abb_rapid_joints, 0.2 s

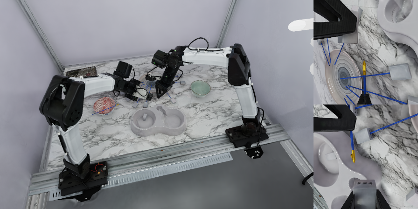R joints 47 123 106 -61 -20 9, 276 -18 104, -11 38 -92, 63 -69 -36, 23. L joints -38 106 70 -18 24 95, 320 62 95, 18 -64 -75, -56 55 -61, 1. Camera -263 151 768, 58 -16 -80, -27 -96 0
T_ROB_R: MoveAbsJ [47.2,123.4,106.2,-60.5,-20.4,8.8], vmax, fine, tool0;
T_ROB_R: g_MoveTo 23.1;
T_ROB_L: MoveAbsJ [-37.9,106.5,69.7,-17.8,23.8,95.1], vmax, fine, tool0;
T_ROB_L: g_MoveTo 1.2;

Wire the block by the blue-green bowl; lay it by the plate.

T_ROB_R: MoveAbsJ [47.3,123.7,106.3,-60.3,-22.0,9.6], vmax, fine, tool0;
T_ROB_R: g_MoveTo 9.2;
T_ROB_L: MoveAbsJ [-38.6,108.1,72.2,-16.7,24.9,95.3], vmax, fine, tool0;
T_ROB_L: g_MoveTo 0.0;
